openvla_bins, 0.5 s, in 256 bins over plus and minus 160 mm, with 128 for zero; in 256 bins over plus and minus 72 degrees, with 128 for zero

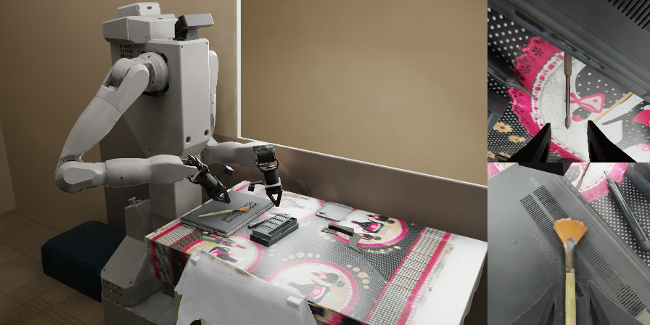R -70 151 1921, 62 63 46, 33 33 -89, 27. L 137 167 1977, 21 94 26, 5 -28 96, 31. Camera 888, 0 -94 -34

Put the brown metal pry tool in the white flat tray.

128 128 128 128 128 128 79 131 158 134 128 127 130 62
